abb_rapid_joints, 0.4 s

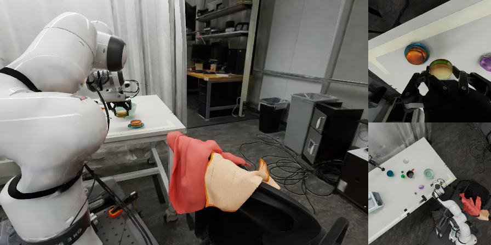R joints 51 54 14 -69 -21 136 20, 712 -407 78, 19 -17 -97, 62 79 -2, 74. Camera -387 -27 456, 73 -58 -36, -62 -78 0
MoveAbsJ [51.4,54.3,13.9,-69.3,-20.9,135.8,20.0], vmax, fine, tool0;
g_MoveTo 73.6;

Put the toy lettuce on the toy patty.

MoveAbsJ [42.1,50.8,16.6,-76.5,-18.6,137.2,10.9], vmax, fine, tool0;
g_MoveTo 33.8;
